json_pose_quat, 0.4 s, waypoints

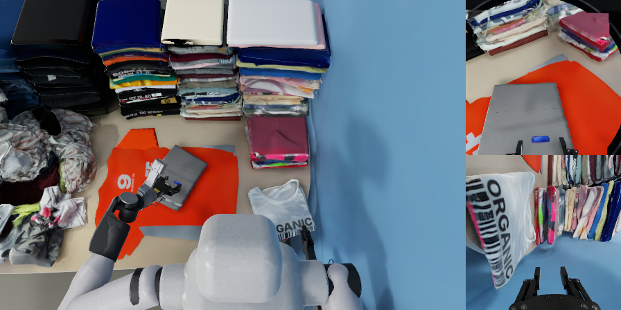R 188 -244 126, 97 9 -23, 23 1 97, 31. L 404 261 85, 58 -40 -71, -57 -82 0, 59. Camera -32 32 1252, 43 -2 -90, -2 -100 1
{"right": {"position": [0.188, -0.244, 0.126], "rotation": [0.418, 0.531, 0.576, 0.459], "gripper": 0.031}, "left": {"position": [0.404, 0.261, 0.085], "rotation": [0.115, 0.882, -0.278, 0.363], "gripper": 0.059}}

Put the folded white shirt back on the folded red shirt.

{"right": {"gripper": 0.033}, "left": {"position": [0.403, 0.261, 0.087], "rotation": [0.115, 0.881, -0.279, 0.365], "gripper": 0.060}}
